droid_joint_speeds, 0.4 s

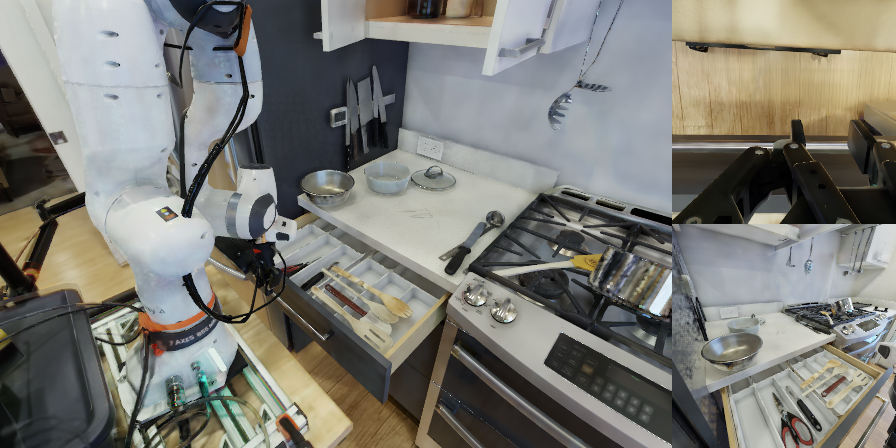R joints 10 10 8 -176 -24 180 37, 204 108 -10, -11 -3 -99, -7 100 -2, 37. Camera -41 -505 637, 52 63 -58, 76 -64 -2

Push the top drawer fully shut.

[0.28, 0.46, -0.20, 0.12, 0.15, 0.34, -0.08, 0.58]
